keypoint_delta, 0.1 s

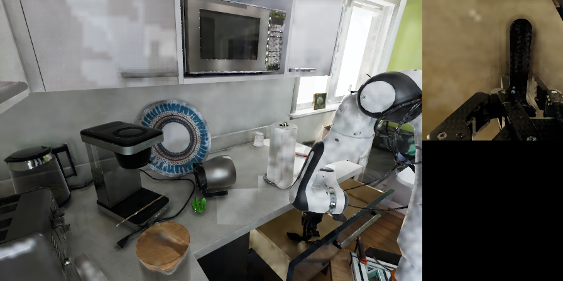R 417 714 680, -2 100 0, -8 0 -100, 31. Camera 568, 0 36 93, 100 0 0

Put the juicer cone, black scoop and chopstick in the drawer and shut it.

R500491494500499506500500497
